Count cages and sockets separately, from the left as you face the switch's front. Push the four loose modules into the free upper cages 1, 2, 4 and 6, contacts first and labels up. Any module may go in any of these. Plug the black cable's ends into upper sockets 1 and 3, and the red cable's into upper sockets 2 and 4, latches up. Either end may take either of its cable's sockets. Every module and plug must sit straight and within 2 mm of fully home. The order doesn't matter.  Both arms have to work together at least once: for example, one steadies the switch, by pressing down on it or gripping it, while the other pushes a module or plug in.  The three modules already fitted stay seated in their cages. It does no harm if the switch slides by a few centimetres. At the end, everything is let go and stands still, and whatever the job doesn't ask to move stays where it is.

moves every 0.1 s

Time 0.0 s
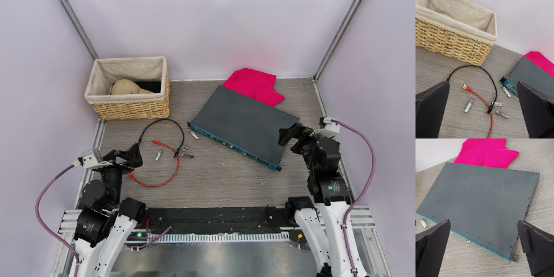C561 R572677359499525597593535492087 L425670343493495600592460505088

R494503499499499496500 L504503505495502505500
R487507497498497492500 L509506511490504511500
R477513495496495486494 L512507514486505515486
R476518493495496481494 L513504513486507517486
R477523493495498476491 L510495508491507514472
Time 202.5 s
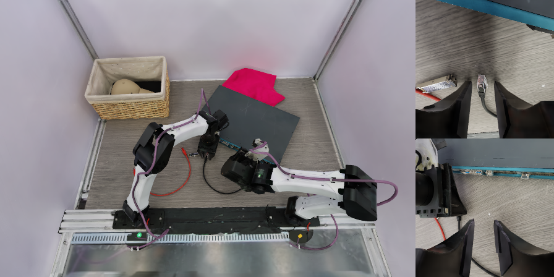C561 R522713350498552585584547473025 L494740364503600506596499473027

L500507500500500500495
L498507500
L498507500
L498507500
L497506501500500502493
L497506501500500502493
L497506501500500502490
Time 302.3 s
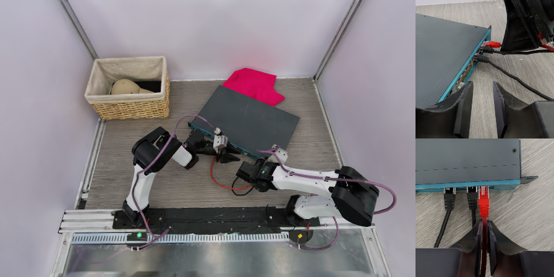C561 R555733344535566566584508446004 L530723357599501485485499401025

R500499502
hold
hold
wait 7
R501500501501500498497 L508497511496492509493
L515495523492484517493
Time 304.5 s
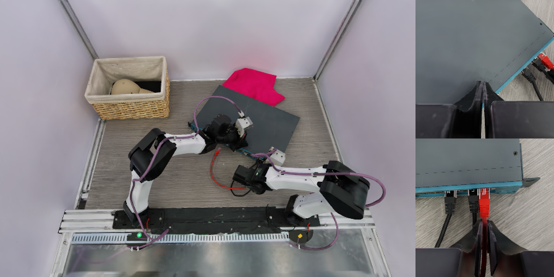C561 R555734345540560569584507445004 L539725373588543520530483406000

R503502500504500497497 L500512500
R503502500504501497497 L500514500
R504502501504501497497 L501512500
R504502502503500498497 L501509500
R504500502 L502506501
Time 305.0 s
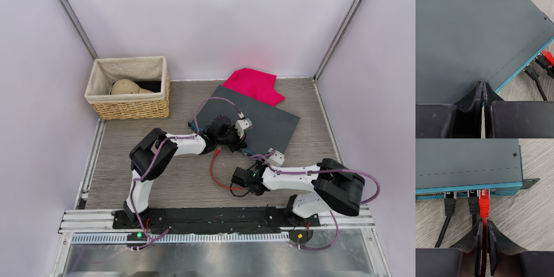C561 R555734346542557571583507445004 L539728373587545520531482407000

R504498502 L502505501
R505499502 L502504501
R505499502 L502504501
R505500503 L502504501
R505500504 L501504500
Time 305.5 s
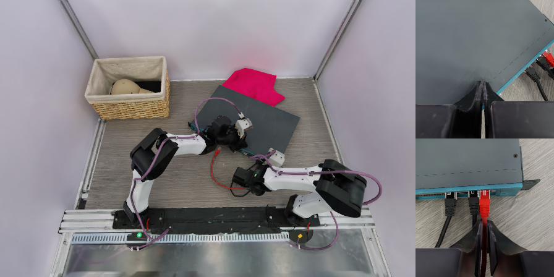C561 R555734346541557571584507446004 L539728373588544521531483406000

R505500505 L501504499
R505498505 L500504498
R504498503 L499504498
R504498503 L499504498
R504498503 L499504498
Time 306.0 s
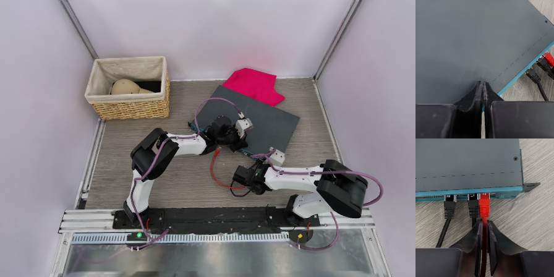C561 R556734346541557571584506446004 L540728373588543521531483406000

R503498503 L499504498
R503498503 L499504498
R503498503 L499504498
R503498503 L499504498
R503498503 L499504498
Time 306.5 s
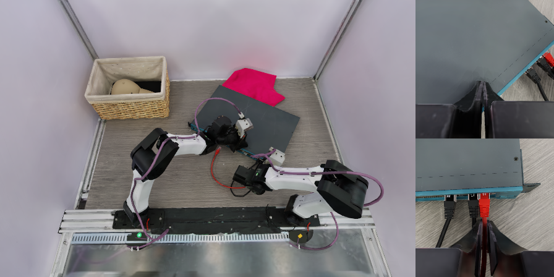C561 R556734347541557571584506446004 L540728373588543521531483406000

R503498503 L499504498
R503498503 L499504498
R503498503 L499504498
R503498503 L499504498
R503498503 L499504499
R502500500 L499504498
R500501497 L499504499
R499501496 L499503499
R499501495 L499503499
R500501495 L499503499
R500500496 L499503499
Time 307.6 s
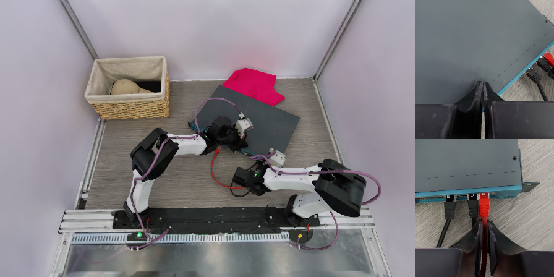C561 R556734346542555572583508445004 L540728373588543521531483406000

R500501496 L499503499
R500501496 L499503499
R500501496 L499503499
R500501496 L499503499
R500501496 L499503499
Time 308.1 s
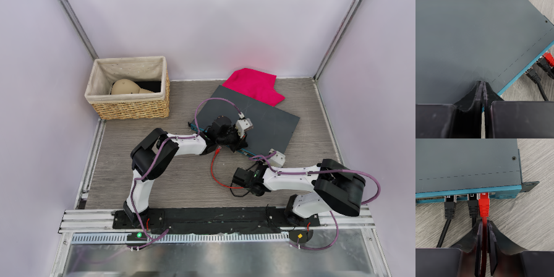C561 R556734346542554573583509445004 L540728373588543521531483406000

R499501496 L499503499
R499501496 L499503499
R499501497 L499503499
R499501497 L499503499
R500501496497499499497 L499503499
R499501497497499499497 L499503499
R499501497 L499503499
R499501497 L499503499
R499500498499500500514 L499503499
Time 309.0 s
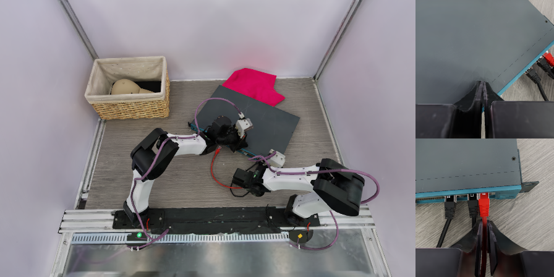C561 R556734346542554573583509445005 L540728373588543521531483406000

R500500500500500500509 L499503499
R499499500500500500508 L499503499
R497498503501501503500 L499503499
R497492503501501503500 L499503499
R497486503501501503500 L499503499
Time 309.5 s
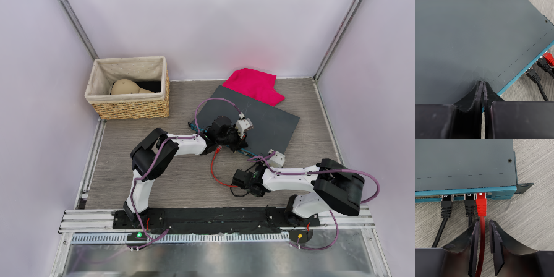C561 R557733346543553573584506446013 L540728373588543521531483406000

R496478503501501504500 L499503499
R498473502501501503500 L499503499
R500478501 L499495499
R503485500 L499487499
R510492497498502497500 L496472499499501501514
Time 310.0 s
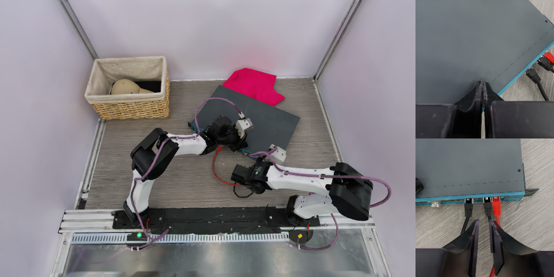C561 R553724347540553575584512447013 L540728373587544521531483406000

R511492497497502496500 L493458498500501500506
R509489498498502498506 L472452497502507499510
R508488498498502498506 L453446500506511497500
R509488498498502498506 L438444501510517493517
R510489497498502497500 L430441505513520489512
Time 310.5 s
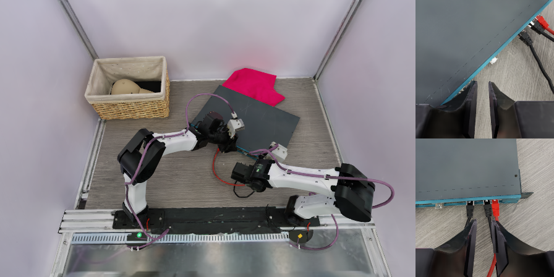C561 R553719347540553575584512447019 L524726369584554510524479405017

R510489497498502498500 L431442502516524487520
R510489497498502498500 L434445496517527487512
R509488498498501498505 L434450492517529487520
R509488498498501498505 L432453489516529487512
R509491498498501497505 L444456490515526488513
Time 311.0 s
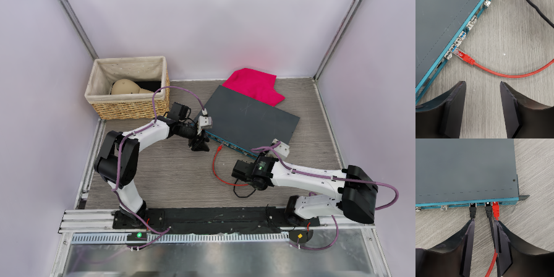C561 R553714347540553575583513446025 L494720369586551491500482402044

R509494498497501497500 L458454493516522487506
R509498498497501496500 L481457496515517487500
R509500498497501497500 L495465497512511488500
R509501498497501497500 L502471501510506489500
R508502498498501497500 L504472508510503490500
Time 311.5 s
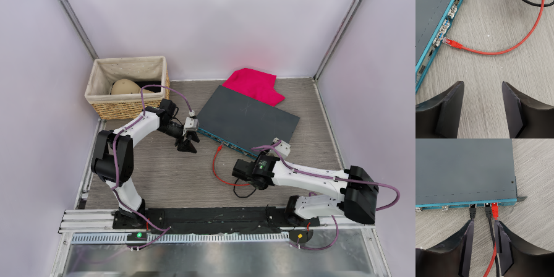C561 R554713347540553575584512446026 L485715365585548479483487402049

R508502498498502498500 L505472511510502490500
R508502498498502498500 L505472512510501490500
R507502499498501498500 L506474512509500491500
R504502499 L504478511507499493500
R503502499 L502483509506499496500
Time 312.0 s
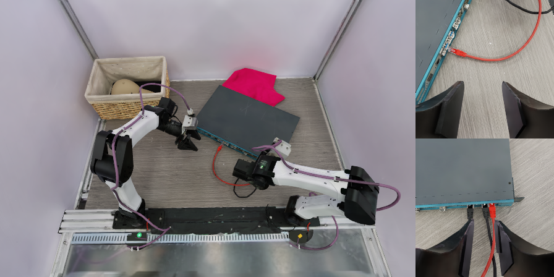C561 R555712347541553574584511446026 L486711367588543480481493402049

R503502499 L501487507505499497500
R502502499 L500493503
R502502499
R501502499 L499503499
R501502499 L499505499
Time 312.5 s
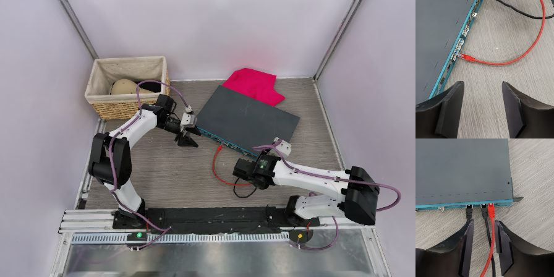C561 R555713347541554574584510446026 L487708368589541482481499402049

R501502499 L499505498
L499505498
L499505498
L499505498
L499505498
L499504498
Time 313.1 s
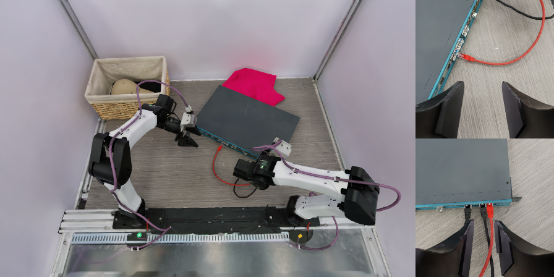C561 R555713346542554573584509446026 L487708368589541482481498402049

L499504498
L500508486494498504500
L501512473489496506500
L503516453482492510500
L507515441478489513500
L509516434475487515500
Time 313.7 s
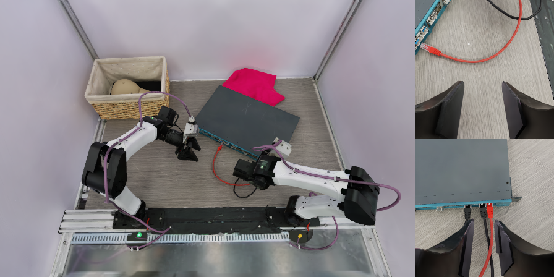C561 R555713346542554573584509446026 L487713351587545478488476404049

L509517436473485516500
L508520439472483517500
L508522440471482517500
L508522440471481517500
L509521441472480517500
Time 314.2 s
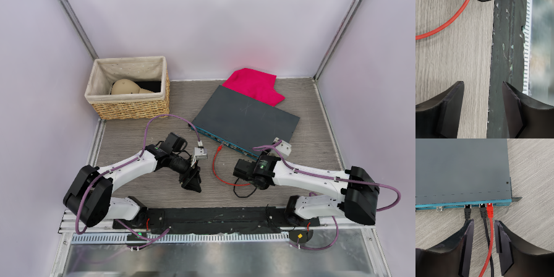C561 R555713346542554573584509446026 L488721321580553471509442419049

R488501505499500498500 L511520442472479517500
R477502510498500497500 L513519443472479516500
R456503518496499494500 L514518444472478516500
R439501525496499495500 L516517444472477516500
R429501528496498496500 L517512457478479512500
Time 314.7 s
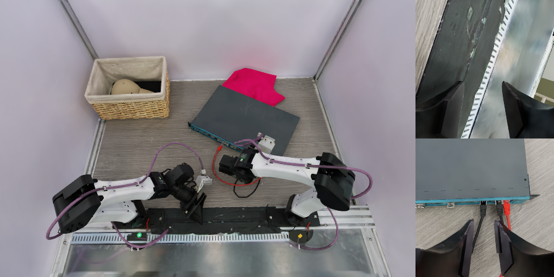C561 R543715352546554571584498446026 L488731291570560461536423448049

R428502527496498495500 L519507470483480509500
R432503525495498493506 L519500492491483503500
R434503524494497492506 L518497504497487499500
R437503522493497491506 L514497509501491498500
R440504521493497490500 L511499508503494498500
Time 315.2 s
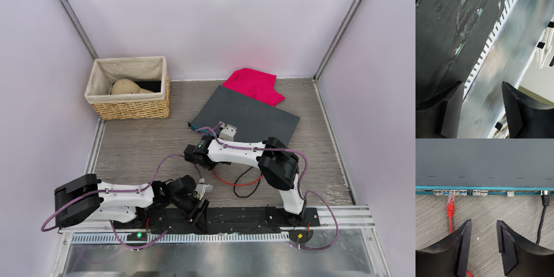C561 R515718364548554569585490448032 L491731285571559463548420464049

R451511515493497489500 L508500506503496499500
R463518510493497489500 L507501505504498498500
R484520502494498491500 L505501504503499499500
R495518498496498494500 L504501503
R500508497497499497500 L502501502
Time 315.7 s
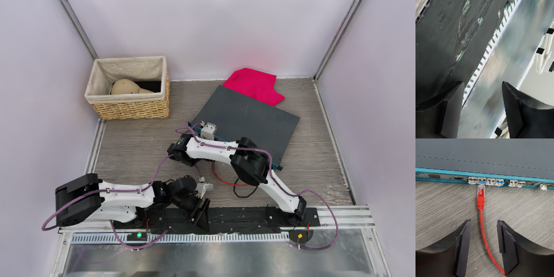C561 R503726368552553567585480451033 L493732287573560466549420464049

R499503497
R498502498 L501498500
R498502498 L501498500
R498502498 L501498500
R498501498 L501498500
R498501499 L501498500
R498501499 L501498500
R498501499 L501498500
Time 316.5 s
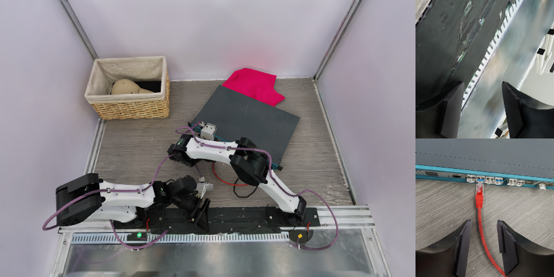C561 R503726368552554566585478451033 L493732287573560466549421464049

L501498500
L501498500
R499498501 L501498500
L501498500
L501498500
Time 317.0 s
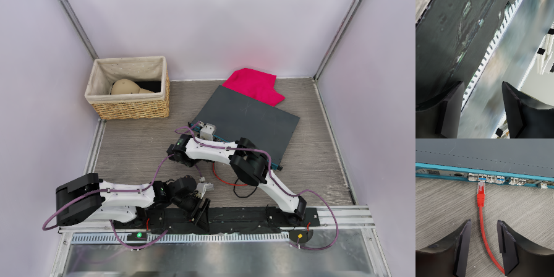C561 R502726368552554566585478452033 L493732287573560466548421463049

hold
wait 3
R503507503
R506515506
R508522509500502500500
R508526511
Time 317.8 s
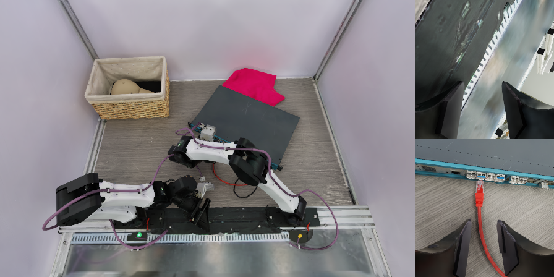C561 R503729368552554566585477452033 L493732287573560466548420463049

R505523511
R504521508
R501517505
R500515504
R501513503
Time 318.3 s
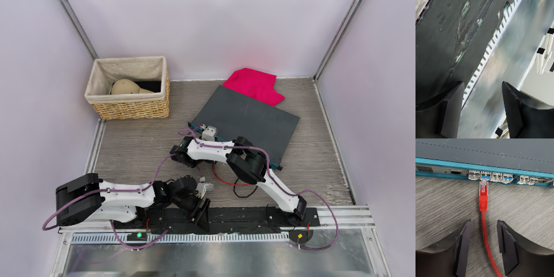C561 R504735370552554565584477451033 L493732287573560466548420463049

R502512503
R503511502
R502511503
R503510502
R503508502
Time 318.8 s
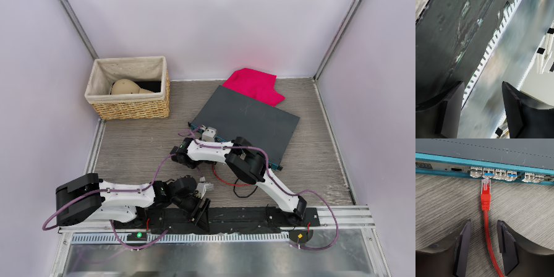C561 R504737370552555566584478451033 L493732287573560466548420463049

R503507502
R503506502
R503506502
R503506502
R503505502
R502505501
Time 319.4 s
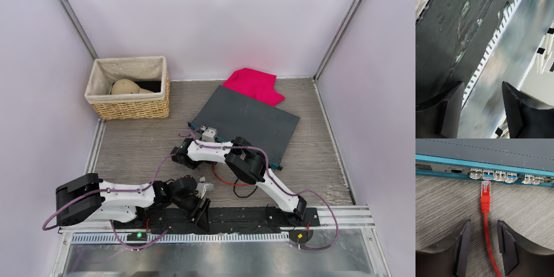C561 R504737370552553567585477452033 L493732287573560466548420463049

R502506500
R501506500
R501505499
R500505499
R500506499
R500505499
R500505499
R500505498
R500505499
R501505499498502501491
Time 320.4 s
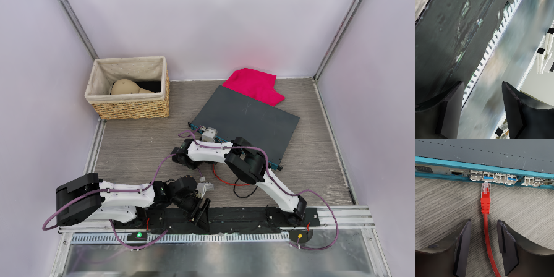C561 R504737371552552568585478452032 L493732287573560466548420463049

R500505499498502501491
R501504498498501501483
R503503497498501500489
R503502497498501499487
R504502496498501498494
